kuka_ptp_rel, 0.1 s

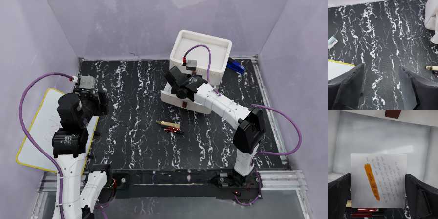R joints 44 107 100 -53 41 44, 378 -71 197, 73 -21 -65, -22 -97 7, 77. L joints 1 42 63 -39 9 3, 251 286 323, 94 -14 -31, -14 -99 -1, 54. Camera -178 32 975, 50 0 -87, -1 -100 -1

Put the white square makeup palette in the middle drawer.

R: PTP_REL {A1 -1.32, A2 -0.49, A3 -2.72, A4 3.17, A5 0.04, A6 -0.83}
R: GRIP(62.1)
L: GRIP(54.3)
